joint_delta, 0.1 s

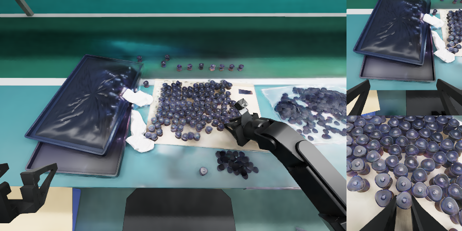R joints 5 31 19 -107 -27 13 47, 465 -171 20, 56 42 -72, 60 -80 0, 20. L joints -30 -2 55 146 51 -25 -85, 277 323 200, 71 0 -70, 0 -100 0, 99. Torso joints 78. Base. Camera 218 25 522, 49 1 -87, 0 -100 -1

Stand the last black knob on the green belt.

R499501493468476490543494 L500500500500500500500499
